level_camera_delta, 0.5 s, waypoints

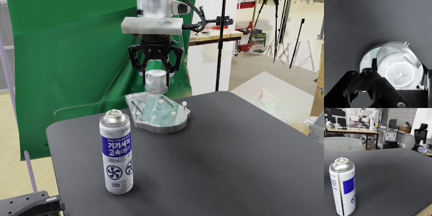R -14 279 740, 2 100 -1, -98 2 18, 57. Camera 442, 0 43 90, 100 0 0

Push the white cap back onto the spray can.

R469461429501499502460
